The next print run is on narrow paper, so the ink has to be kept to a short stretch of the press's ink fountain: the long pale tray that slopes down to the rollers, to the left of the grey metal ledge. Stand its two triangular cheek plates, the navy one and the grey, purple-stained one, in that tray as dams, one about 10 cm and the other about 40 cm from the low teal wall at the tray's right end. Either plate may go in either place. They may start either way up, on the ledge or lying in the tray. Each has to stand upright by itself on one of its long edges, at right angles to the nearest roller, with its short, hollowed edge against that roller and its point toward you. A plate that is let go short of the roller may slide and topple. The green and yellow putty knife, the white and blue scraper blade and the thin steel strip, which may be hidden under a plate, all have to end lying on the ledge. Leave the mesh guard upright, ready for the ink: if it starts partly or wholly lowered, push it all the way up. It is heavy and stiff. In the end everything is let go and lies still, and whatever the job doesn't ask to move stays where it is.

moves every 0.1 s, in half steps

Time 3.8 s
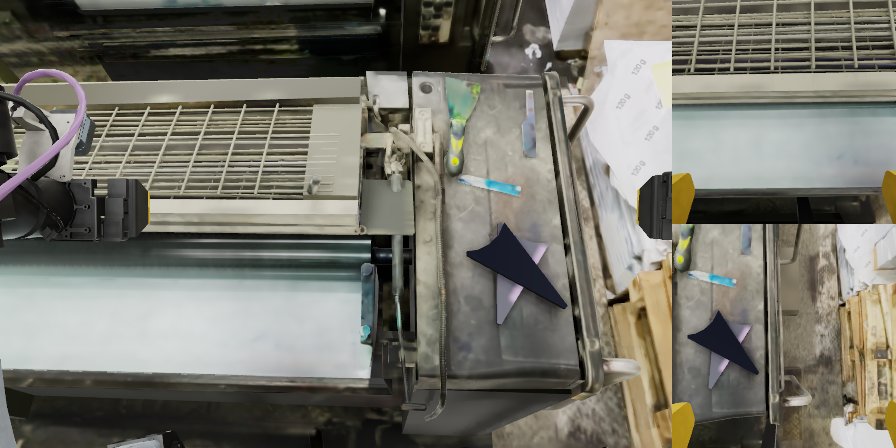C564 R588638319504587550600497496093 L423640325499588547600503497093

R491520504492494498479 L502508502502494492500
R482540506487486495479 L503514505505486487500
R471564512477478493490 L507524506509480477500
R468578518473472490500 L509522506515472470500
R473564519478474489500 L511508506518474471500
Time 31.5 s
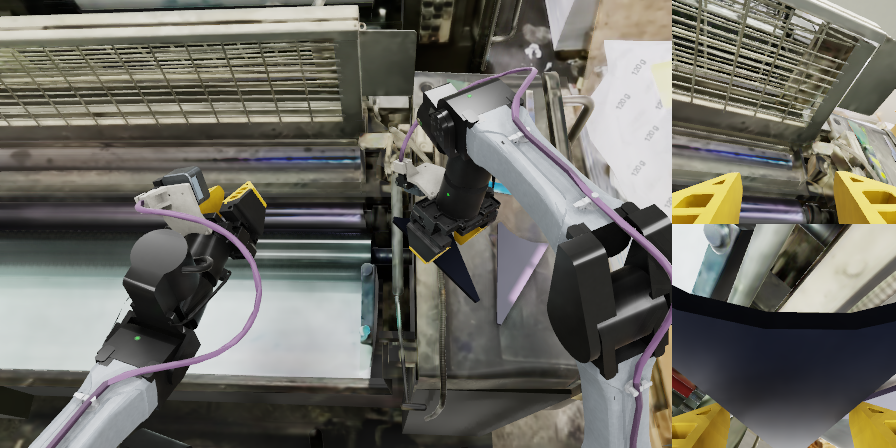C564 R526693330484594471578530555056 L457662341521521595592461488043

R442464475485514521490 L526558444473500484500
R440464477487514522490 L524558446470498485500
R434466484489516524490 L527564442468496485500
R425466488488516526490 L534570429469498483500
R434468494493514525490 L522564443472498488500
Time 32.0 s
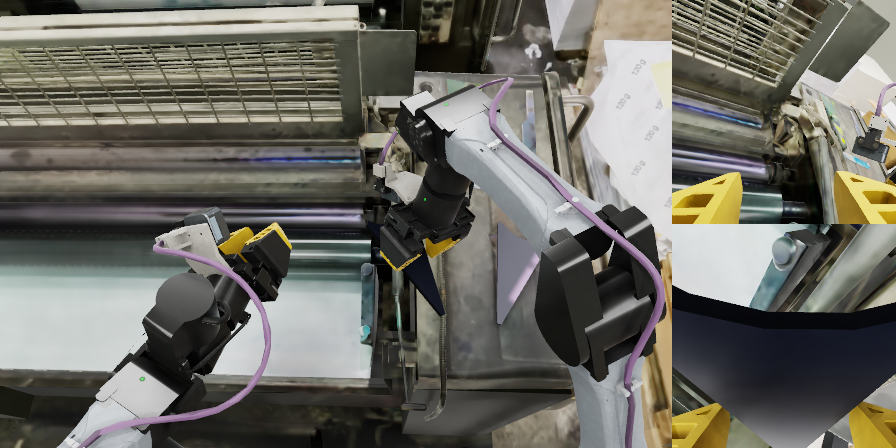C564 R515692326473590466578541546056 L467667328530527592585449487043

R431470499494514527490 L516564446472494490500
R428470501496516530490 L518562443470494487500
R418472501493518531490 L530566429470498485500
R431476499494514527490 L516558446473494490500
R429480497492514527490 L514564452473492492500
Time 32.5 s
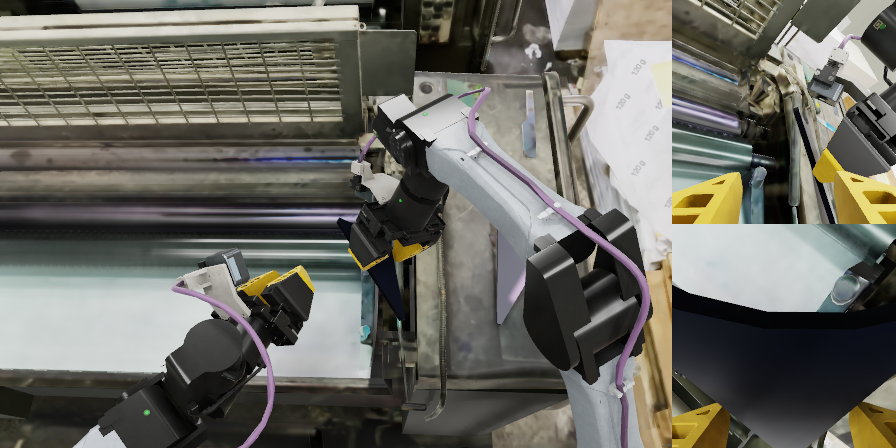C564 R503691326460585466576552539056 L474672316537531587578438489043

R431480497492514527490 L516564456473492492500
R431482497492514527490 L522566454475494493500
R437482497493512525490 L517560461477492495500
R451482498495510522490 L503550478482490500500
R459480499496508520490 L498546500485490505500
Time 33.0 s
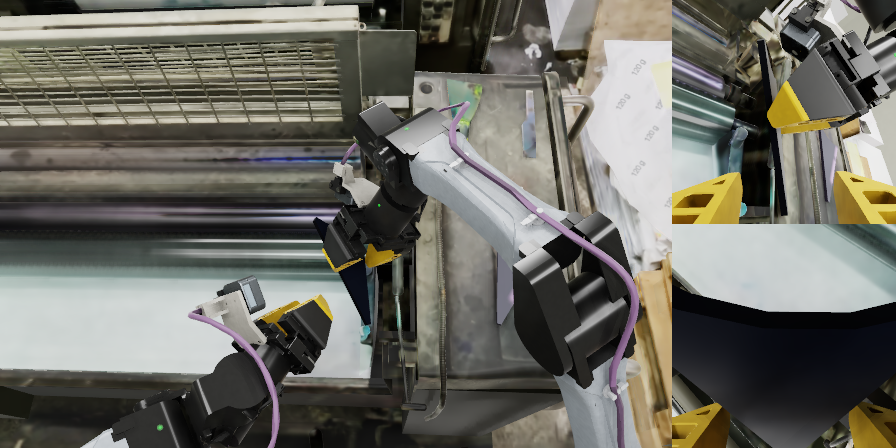C564 R493692325450580466574559532056 L481677308542535584570429494043

R465480501496508520490 L497548512488490508500
R465476501496506518490 L503546517490492508500
R467478499496506518490 L504534519493494505500
R469476500499504516490 L504522519495496503500
R471478500499504516490 L506520518
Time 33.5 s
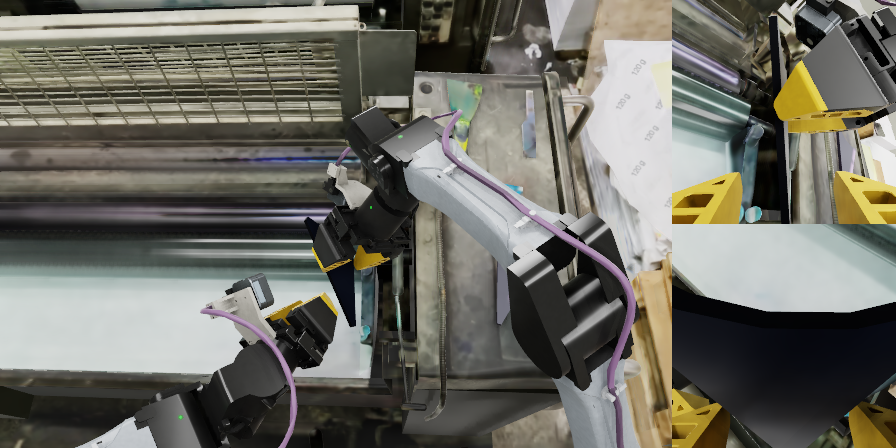C564 R489692325446577467573563528056 L481683311538539584573431499043

R473476500499504516490 L511520515
R476476499499502516490 L512522513
R480474500499502514490 L509520508
R484474501499500514490 L505516505
R486474499499500512490 L504516501
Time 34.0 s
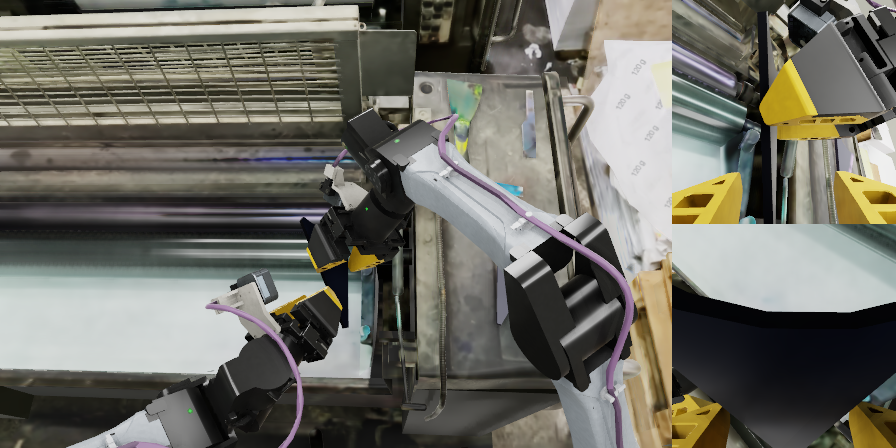C564 R487692324444576467572564526056 L482683312538538584572430500043

R488474499499500512490 L502518500495502505500
R488476499499500512490 L500522500494502507500
R490476498499498512490 L500522500494502507500
R492478498500498510490 L498520500494502507500
R494480499501498506490 L498512500
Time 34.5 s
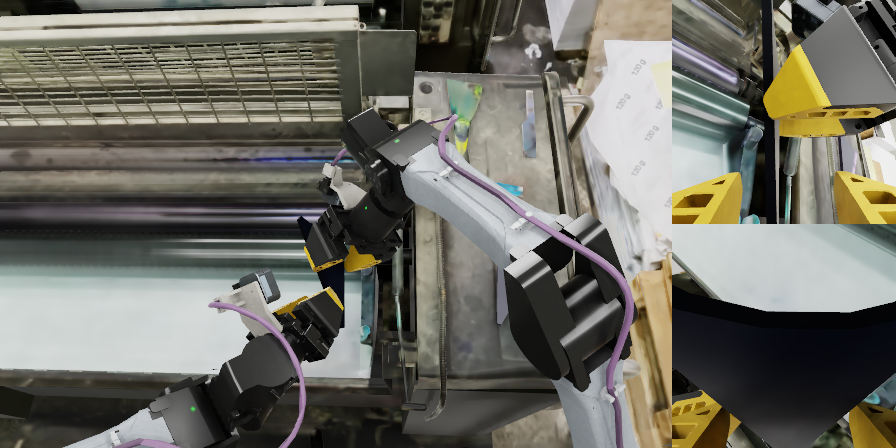C564 R486691324441574466570567525056 L483685313538540583572431500043

R498484502 L498508500
R500486502 L498508498
R499486504 L498506498
R499488506 L498504500
R499488506 L498504500
R499488506 L498504500
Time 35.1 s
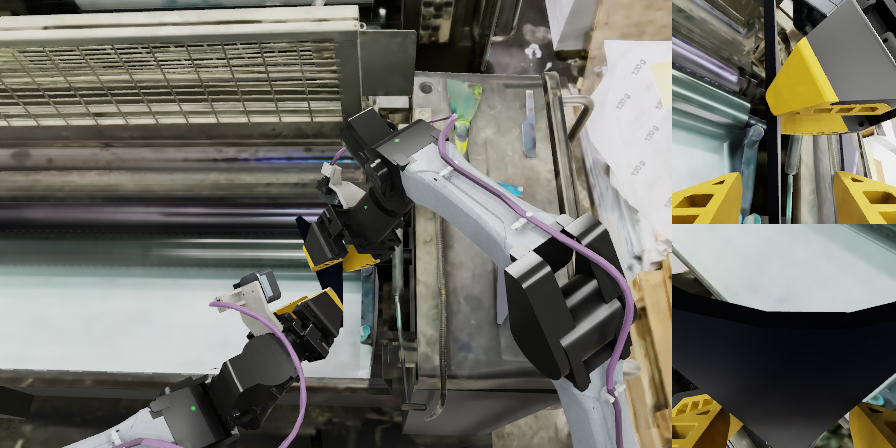C564 R486691324440573466569568526056 L483685312538541583573431500043

R499490504 L498504500
R500492502
R502494500
R502496500
R502496498
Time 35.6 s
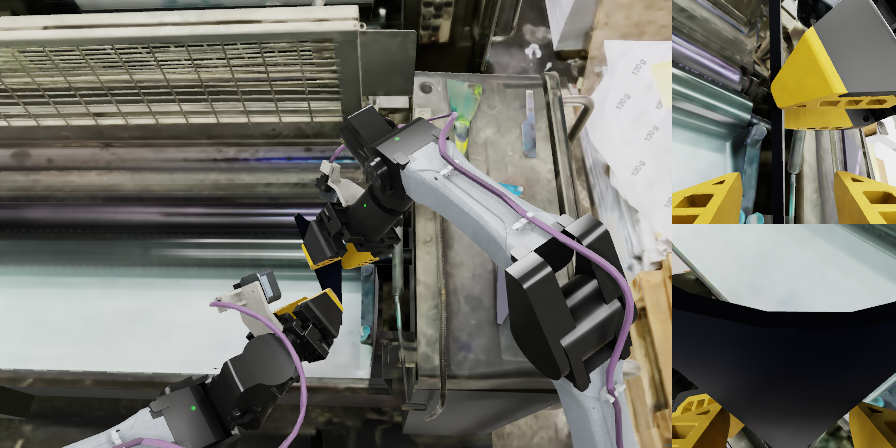C564 R485690325440573467568568527056 L483686312538541583573432500043

R502496498
R502496500
hold
hold
hold
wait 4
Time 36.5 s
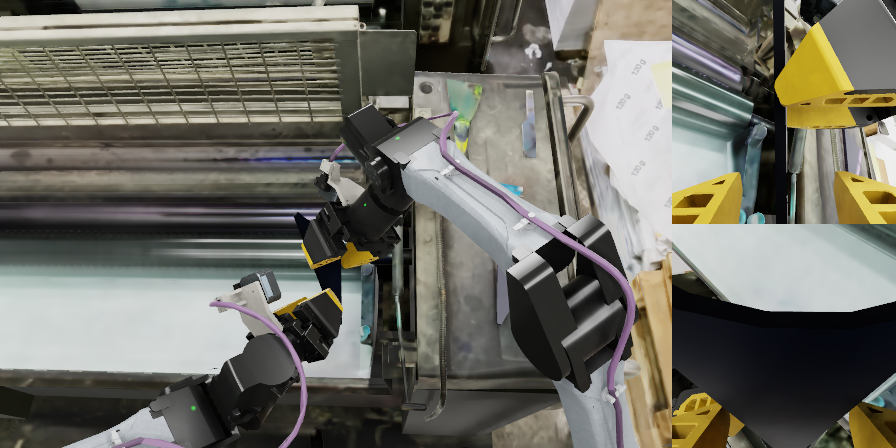C564 R485689325440573467568568527056 L482686312538541583573432501043

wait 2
L502504509
L504510519
L508512530
L515504534505502495500
L521490525508502491500
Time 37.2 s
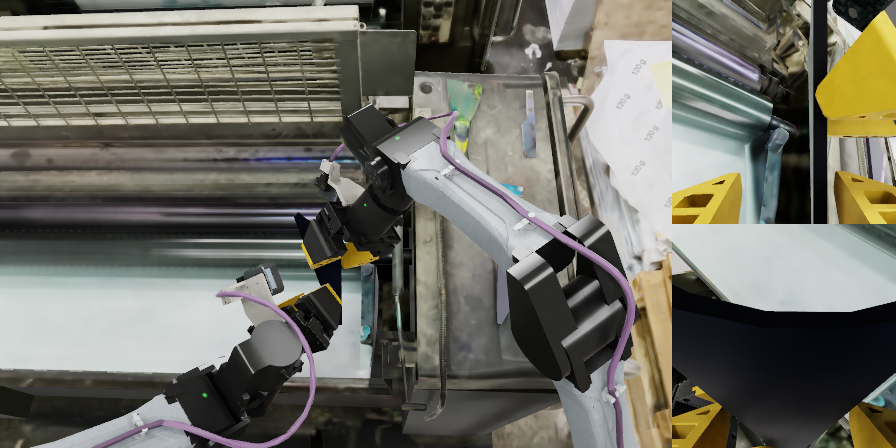C564 R485689325440573467568568527056 L481692316533547582577436505043

L526482524511504488500
L526478524511504488500
L523478525509502488500
L523476525509502488500
L522472521509502488500
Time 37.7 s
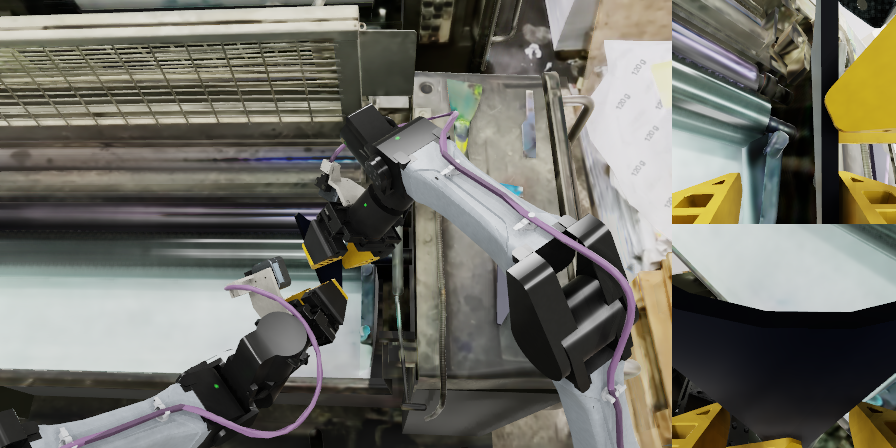C564 R486690325441573467568568527056 L483694319535547581576436504043

L522472523510502490500
L521472525510502490500
L523472527510500490500
L520470523508500490500
L519468518508500491500
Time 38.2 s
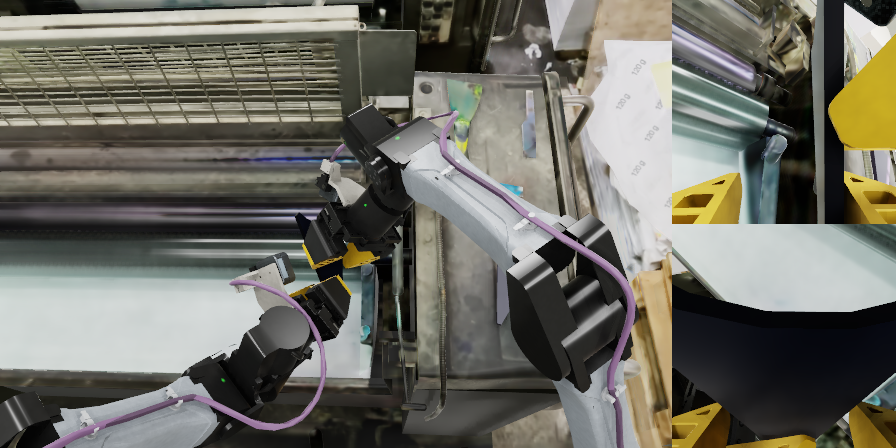C564 R486690325441574467569567528056 L484695321536546581576435503043

L517466516508500490500
L515466516510500492460
L515468516510500492460
L505480513507496495478
R501502494 L494492509504494501494
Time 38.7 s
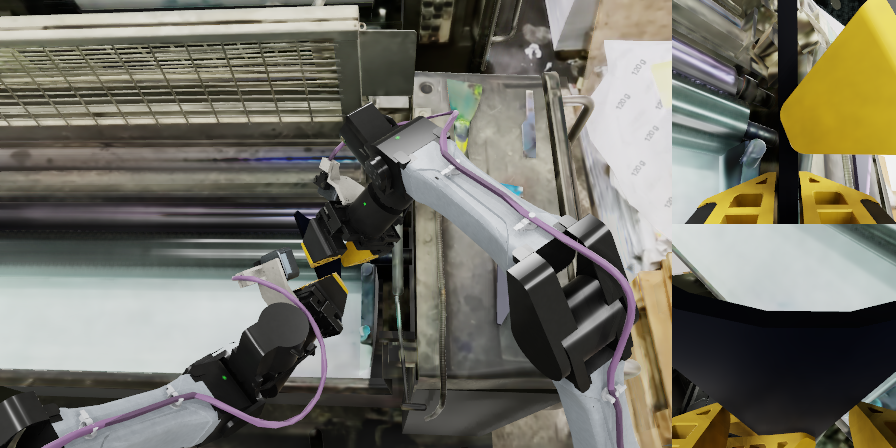C564 R485689325440573468568568528056 L487692321540542581573432500006

R501502494 L494492509504494501494
R503502495 L494494509504494501494
R503502495 L494494509504494501494
R503502495 L494492509502494500494
R501502494 L494494507502494500494
R501502494 L494494507
R502502492 L494494507
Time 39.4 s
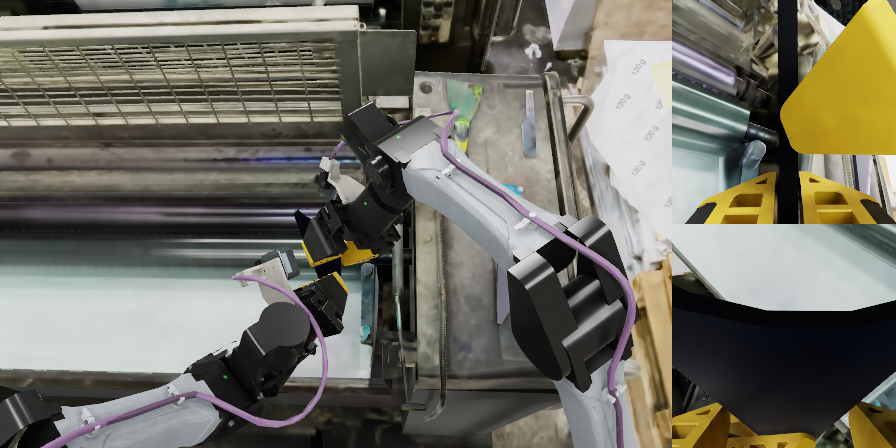C564 R485689326440573468567568529056 L487692322539542582573432500006

R502502492 L495494505
R504504493 L495494505
R504504493 L497496503
R504504491495502497490 L497496503
R504504491495502497490 L497496503
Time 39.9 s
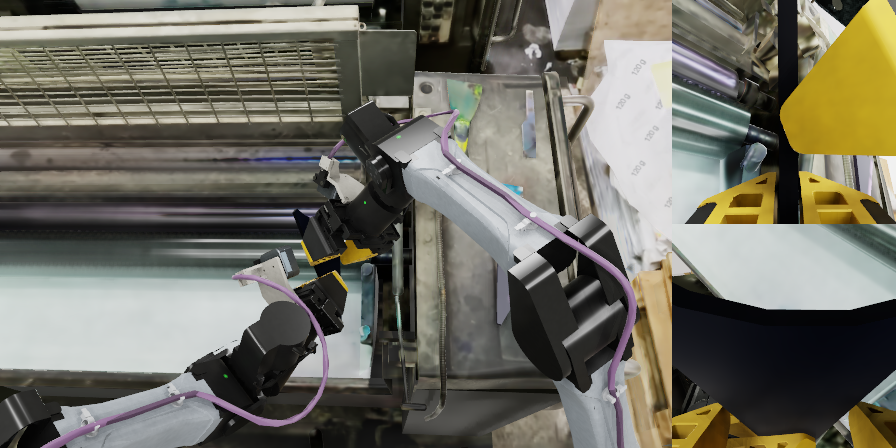C564 R485689326439573469567568529056 L487692322539542582574432500006

R504504491495502497520 L497496503
R504506491495502497520 L498496502
R504506491495502497517
R499506504 L515502489497510495494
R494504511508498502500 L521504486495514495494
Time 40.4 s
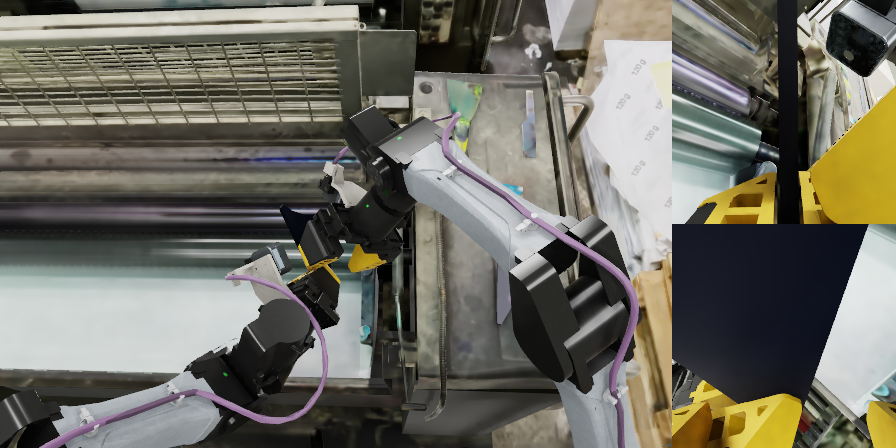C564 R486689323440572465569568523075 L483691324531541586575434504006

R494504511509498504500 L523504487495514495494
R516486512510498502505 L496510483491516502494
R538466512510498502505 L465516482488516510494
R564466516511504496500 L432520481486514517494
R587474513507512487500 L410532479484512525494
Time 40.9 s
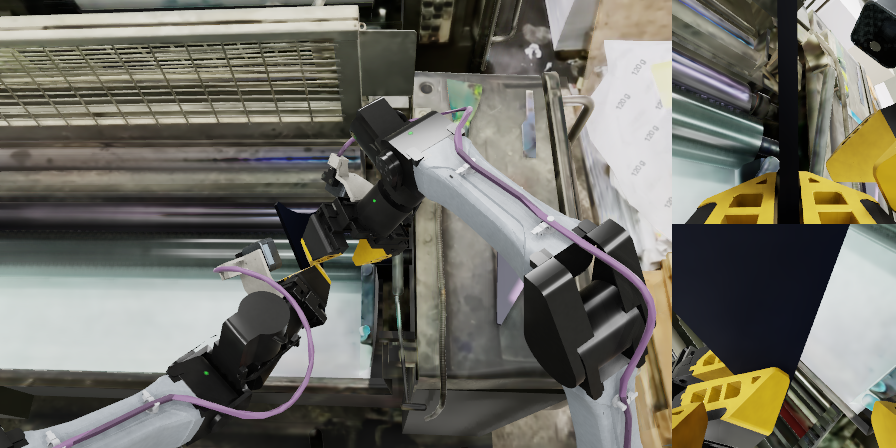C564 R490684324439572469568569525080 L478689325534543583576435503006

R603494508503516478500 L401548475481512531494
R578510509500514480500 L437554468480516526494
R571522513503514478500 L447560460478522526494
R572530516504518474500 L443560459476522528494
R584534518506524471500 L424556463478520528494
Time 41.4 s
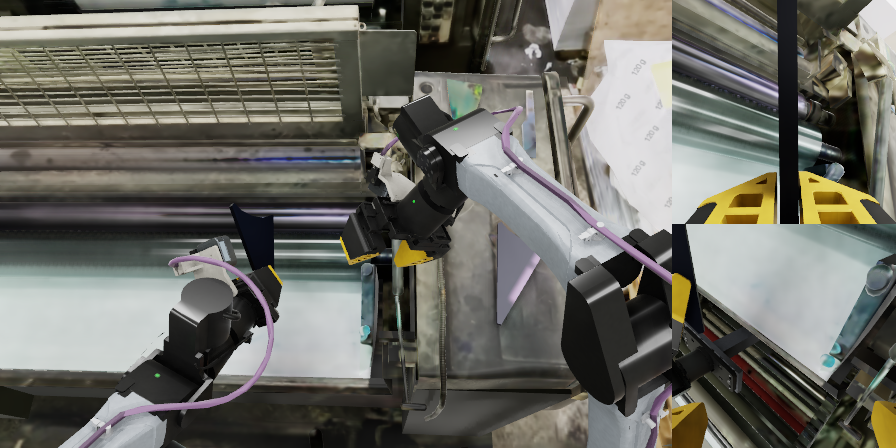C564 R503685323444579473577561518080 L460692324526553580584446508006

R569524523507520477500 L448548464481520522494
R567522531511522478500 L455550462479524522494
R568526535511524476500 L453548461479526522494
R579534533512528472500 L434542465479524522494
R564526536513522478500 L459528471486524515494
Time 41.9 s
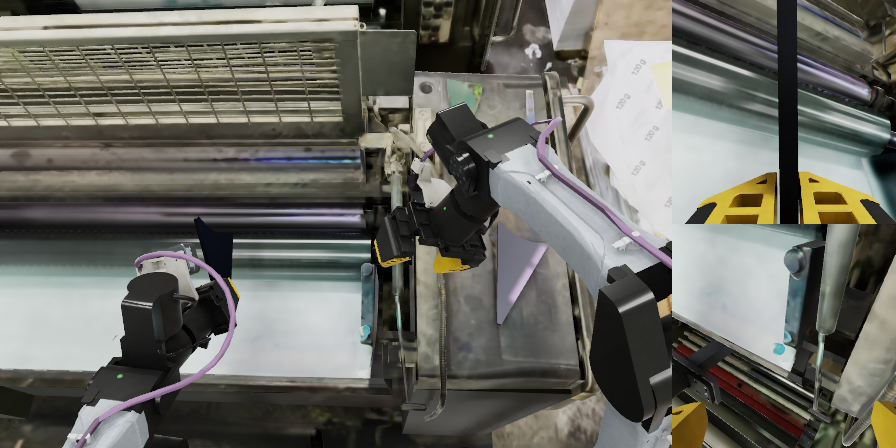C564 R516688323452586480586550507080 L443699321518566573591461513006

R565524539513522478500 L467520474486526515494
R569526539513524476500 L463514480488528516494
R582532538512528472500 L440512485488524518494
R566526535513522476500 L460512485491524514494
R568524537513522476500 L467514483491528514494
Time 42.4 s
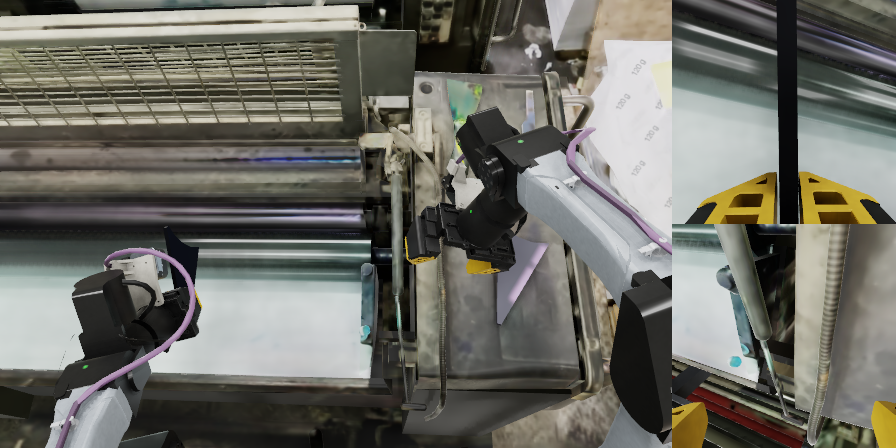C564 R527692325461591487592539497080 L430702318512574566596473512006

R572526538514524474500 L463516484491528514494
R584530538514528472500 L442516485488524516494
R570524536513524476500 L461510490491522512494
R572522536514524474500 L466510489491524512494
R574524536514524472500 L459514489491524512494
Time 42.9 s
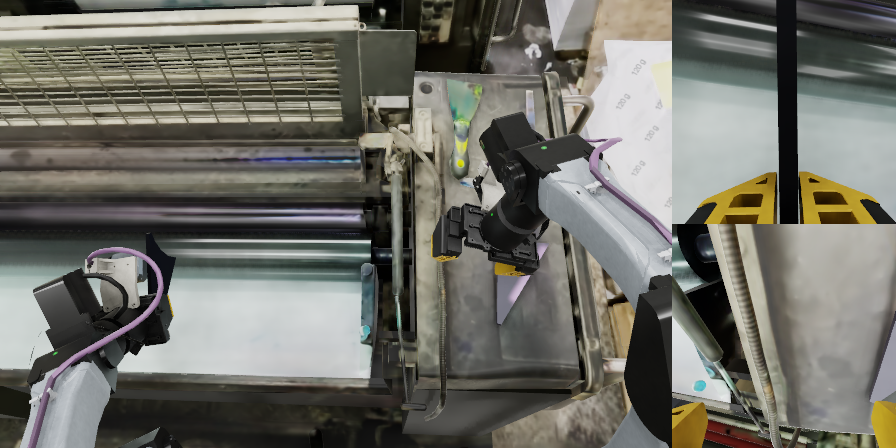C564 R537696326470595493595529487080 L417705316506580559599486508006

R588528537513528470500 L439518487489520514494
R574524534512522474500 L461514490492520509494
R576526535512524474500 L463514490494522511494
R580530536512524472500 L457520491491522512494
R590534536513528468500 L441526487489518514494
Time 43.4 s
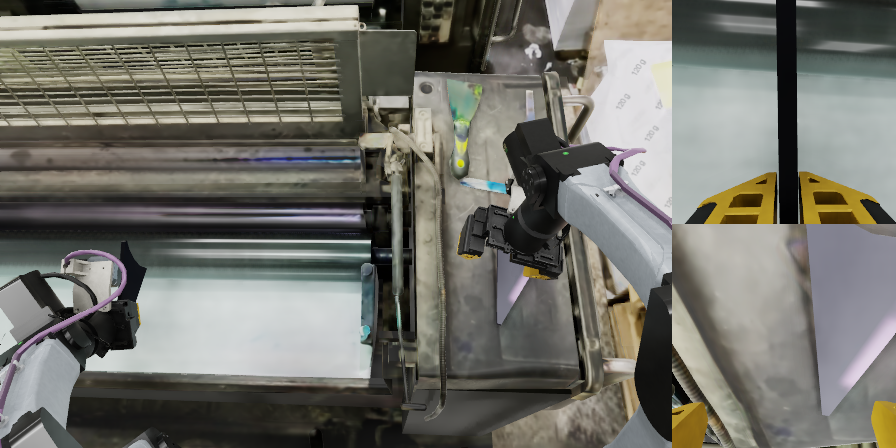C564 R549700328481598498595518474080 L403709314500585552600497504006

R578554535512524472500 L457534489492516510494
R560570535513520476500 L477540491496514507494
R542558534512514482500 L486536499503522515494
R532540533509510486500 L485532501509528522494
R527528535509508488500 L495536497507516514494
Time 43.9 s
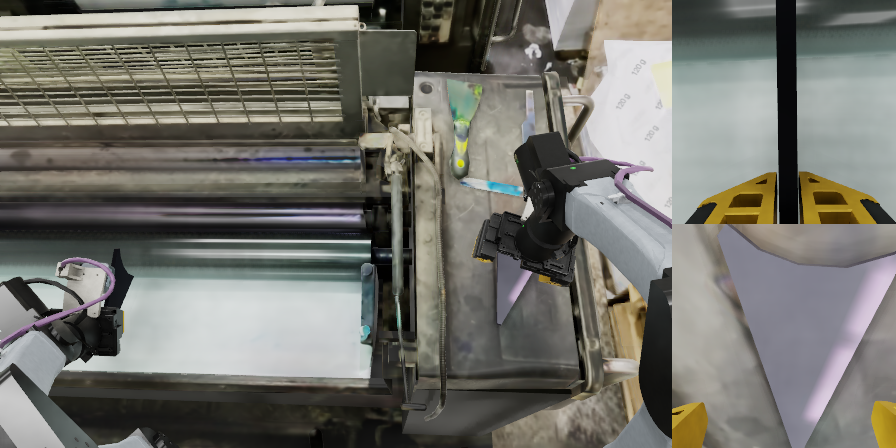C564 R554707329488599502594512468080 L396714314495586551600508495006

R527526526504506489500 L506540493506502499494
R526526522503506488500 L514544493502496490494
R527526518501506488500 L517546489501494488494
R521522515500506490500 L520546494501492486494
R514512513501504494500 L519544498503492486494
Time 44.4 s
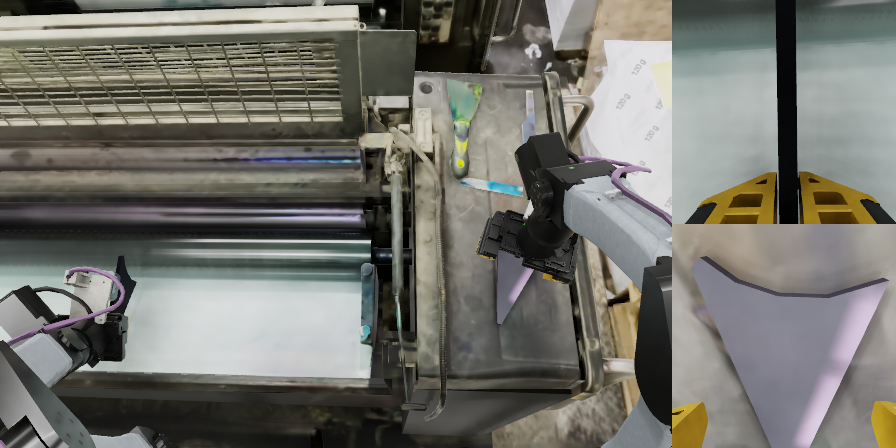C564 R557710331492600503594508466080 L395720314495586551600508496006

R506502510 L518532500503494488494
R503498507 L520526504502496490494
R499498504 L522522505502498490494
L522522501500498490494
L526522502498500489494
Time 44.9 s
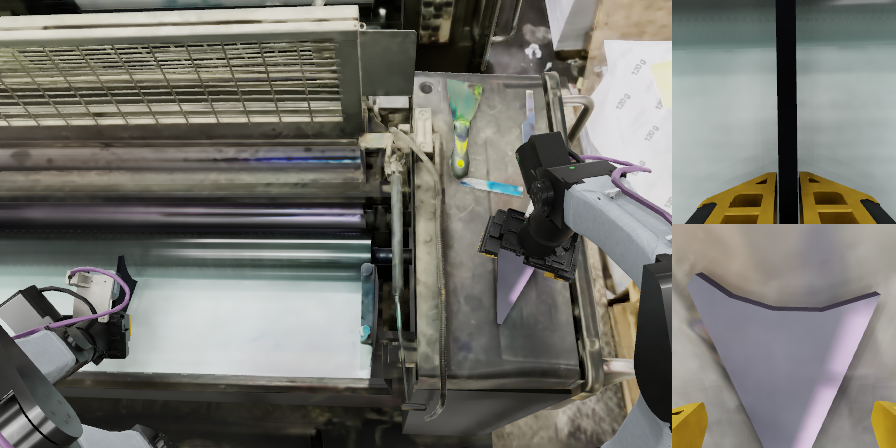C564 R558710332493600504593508465080 L394723315494586552600508499006

L528522502498500489494
R498496502 L528522502498500489494
R498496502 L524520503498500489494
R498496502 L522518505498500489494
L520516502500500490494
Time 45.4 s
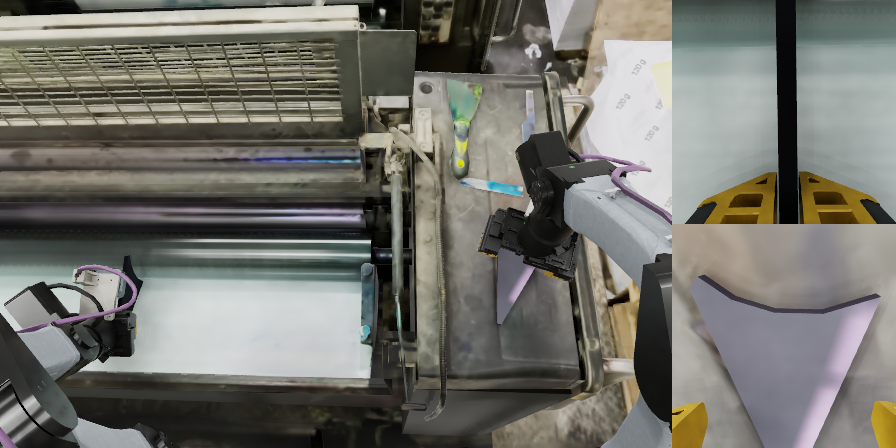C564 R558710333493600505593508465080 L396725316495586550600506499006

L518512502500500492494
L518512504500500492494
L518512502500500492494
L518512504500500492494
L518512502500500492494
L518512504500500492494
L518512504500500492494
R501516504 L510504500501500496494
R502530509496500501500 L501498496500500500494
R502536509 L501498496
R502532511 L501498496
R500522510 L505498497
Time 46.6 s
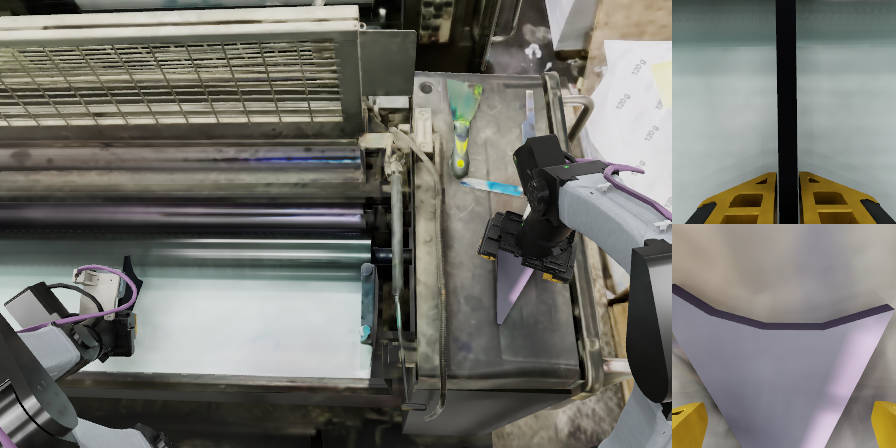C564 R558714333494600501593506465080 L396725316495586550600506499006

R498518510 L505498497
R499518506 L505498497500500500538
R500516502 L505498497500500500538
R500514498 L504498499500502498526
R498512498 L508498500
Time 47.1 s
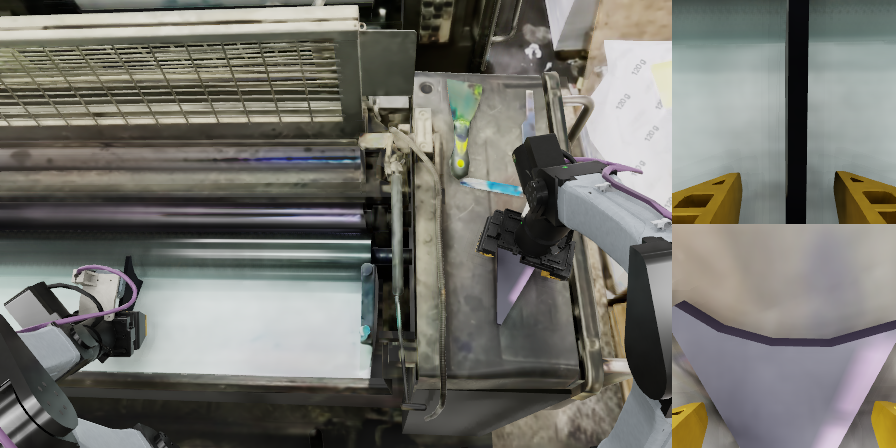C564 R558715334494600503593507465080 L395725316494587549600507500043

R499512496 L508498500
R501512496 L508498500
R501512494 L508500500
R499512494 L511484488
R499512494 L511466476
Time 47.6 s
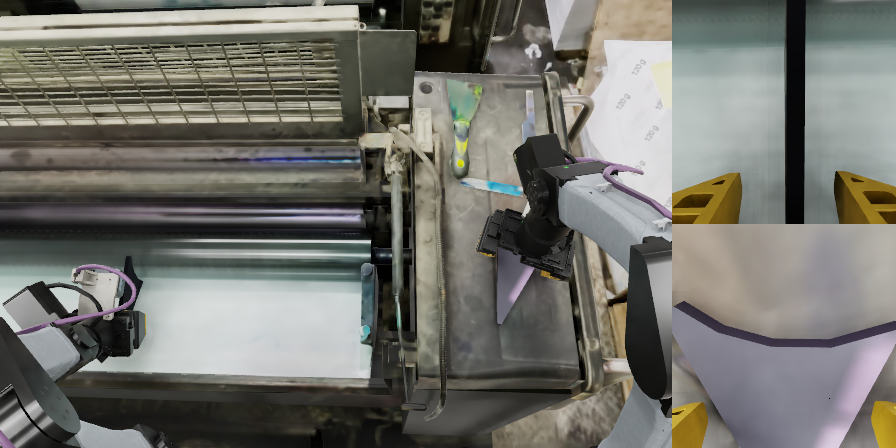C564 R558715334493600503593508464080 L395723316494586551600508499043

R501512494 L510450465
R501512494 L511452459
R499512494 L517466457493502492500
R499512494 L520476463492502490500
R501512494 L516484473494502490500
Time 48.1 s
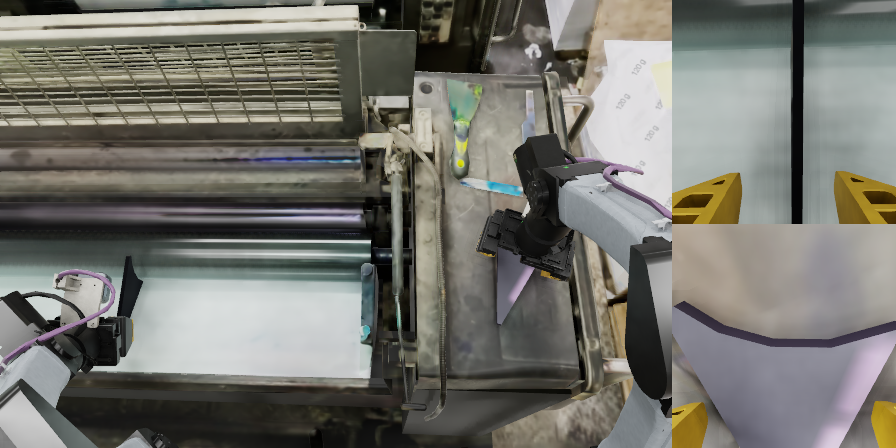C564 R558715334493600503593508464080 L395713310492585552600510500043

R501512494 L513486478494502490500
R501512494 L510486482495502493500
R499512494 L507484485497502495500
R501512494 L507484487
R501512494 L504484489
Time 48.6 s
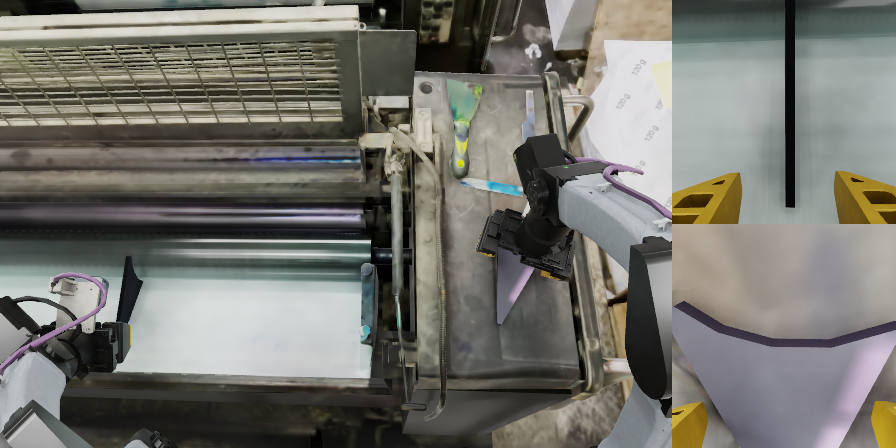C564 R558715334493600503593508464080 L396710307493586551600508499043

R499512494 L504484489
R499512494 L504486491
R501512494 L504490493
R501512494 L505496497
R501512494 L502498498
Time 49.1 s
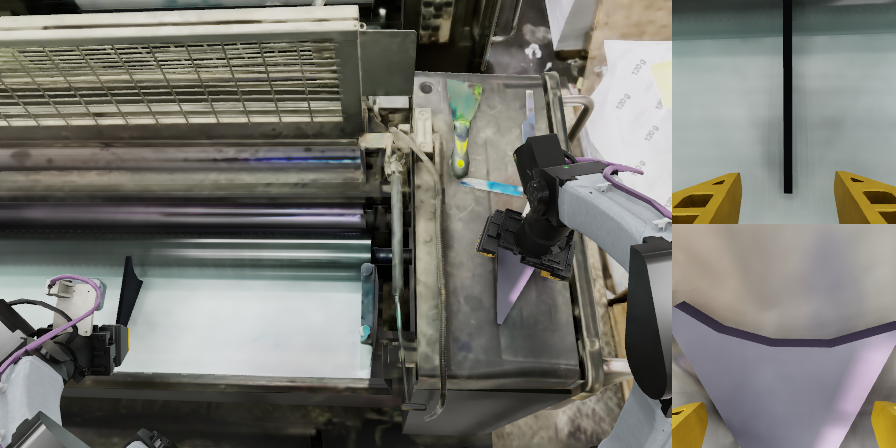C564 R558715334493600503593508464080 L397708306494586550600508499043

R499512494
R499512494
R501512494
R501512494
R499512494
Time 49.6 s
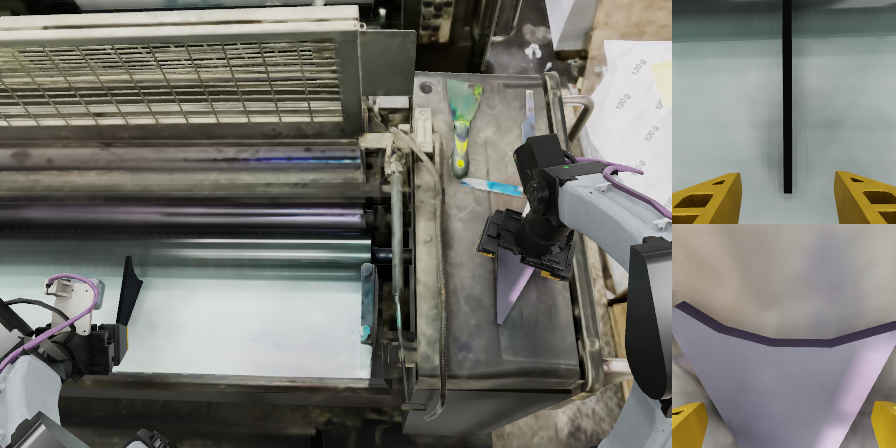C564 R558715334493600503593508464080 L397708306495586551600507499043

R499512494
R501512494
R499512494
R499512494498498500460 L520492500499500494500
R501512494498498500460 L543482501499502487500
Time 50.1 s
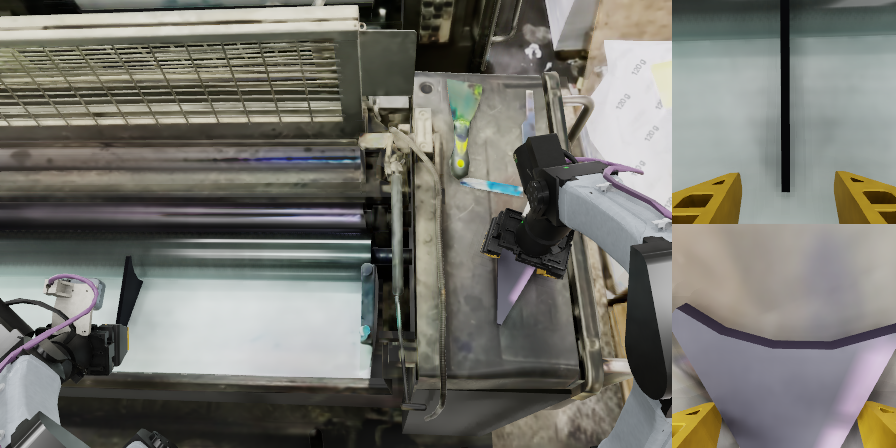C564 R558715334493600503593508464065 L398708306496586550600506498043

R500512492498498500460 L567470504497502483500
R500512492498498500460 L583458505498502479500
R500512492498498500460 L577462502496500479500
R500506492 L579466496493498474500
R500502492 L583468493492496472500
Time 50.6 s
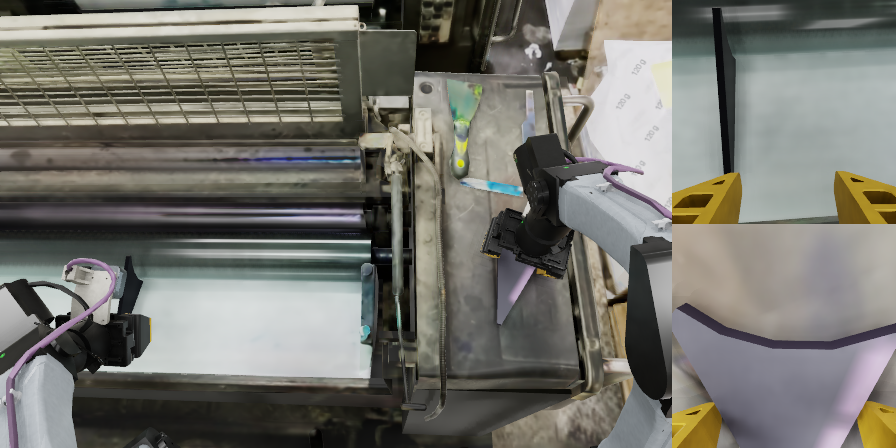C564 R558715334493600503593508464065 L411700308507587549600496493043

R500500492 L577470494493496476500
R502478490 L579466494493496476500
R504456491 L581466495493494474500
R504444493 L573468495493494476500
R492418490501498504490 L571468495493494476500
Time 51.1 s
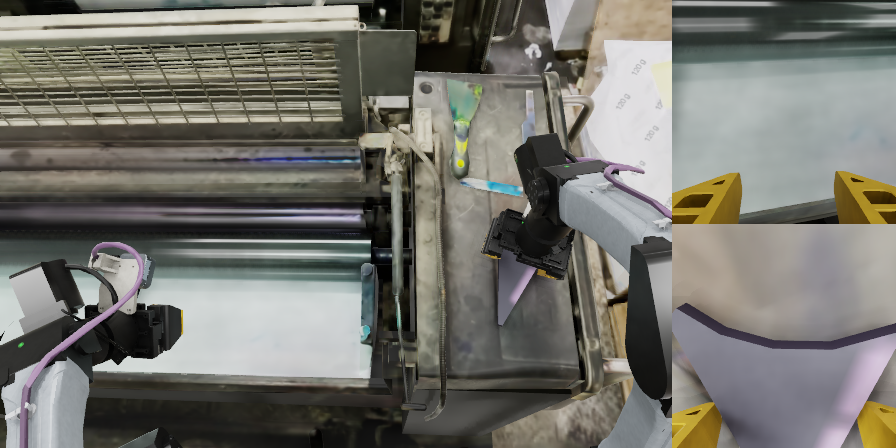C564 R558714334493600502593507464065 L426694308520586547598483490043

R477394493504498511490 L568468496493492476500
R465376492505498513490 L572466497495494476500
R443384488506496522490 L572464499494494478500
R425404480504496528490 L570462499494494478500
R408420472502496531490 L569462501494494478500
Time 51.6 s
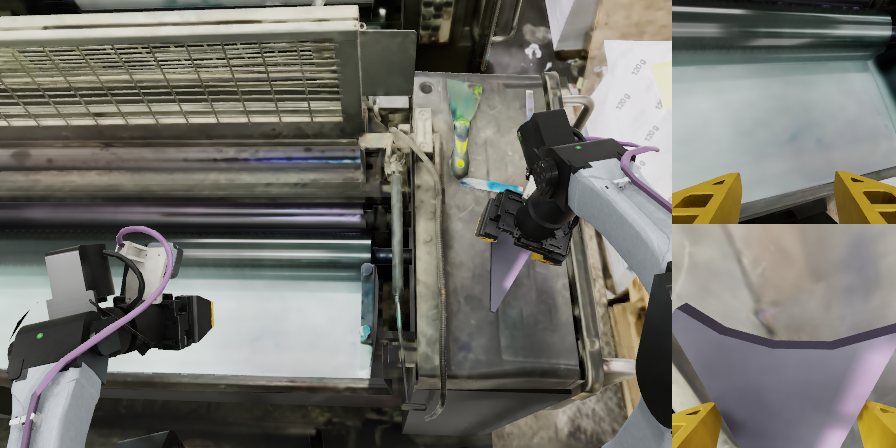C564 R551701335483598506592517466065 L440687309531585543595471488043

R425434476501496525490 L547474500496492483500
R424432482504498528490 L547472500496492483500
R419426487508498530490 L553470501496492483500
R403420487511498535490 L567462504498496481500
R420426491510498529490 L549470502499494484500
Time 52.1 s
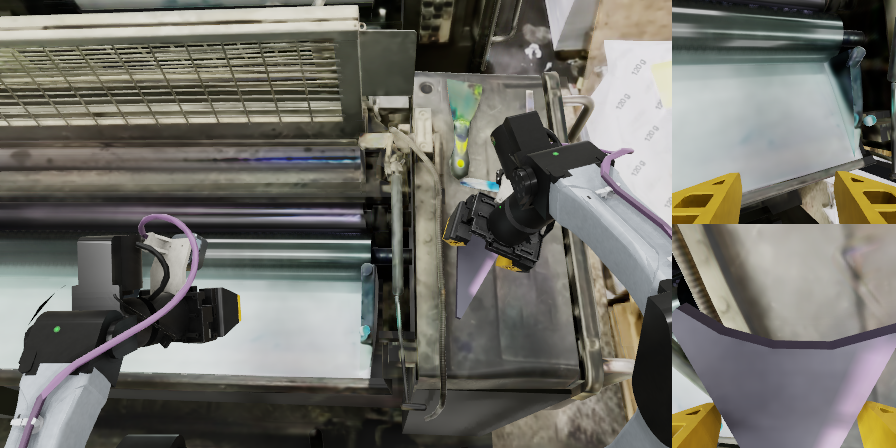C564 R538696331469595503589530467065 L451682308540583540591461487043

R417432496512498531490 L546470506499492484500
R412436500513500534490 L551466509500492482500
R396432500516498538490 L567456512502496480500
R414436500515498534490 L550464515503494484500
R415442498515498536490 L549464521503494484500
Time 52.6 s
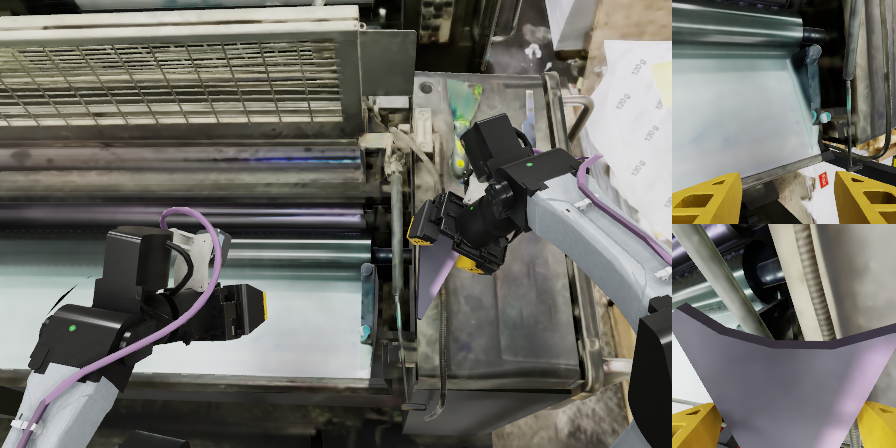C564 R524692330455589505584544468065 L461678307548580536588453488043

R411448497514500538490 L555464522504494482500
R395448494516498540490 L569458523504496480500
R413444496515496534490 L552464523506494483500
R412440501517498536490 L551474529505492485500
R415440504516498538490 L552484534507492485500
